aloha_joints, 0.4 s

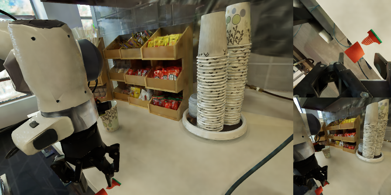R joints -116 -67 79 -154 71 107 40, 277 -244 35, -1 0 -100, 78 -63 -1, 54. Camera 202 -516 338, 66 64 -38, 66 -74 -12
[-2.020, -1.171, 1.373, -2.695, 1.234, 1.862, 0.704, 0.62]

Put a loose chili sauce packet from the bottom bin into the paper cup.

[-2.031, -1.233, 1.380, -2.728, 1.278, 1.818, 1.211, 0.62]
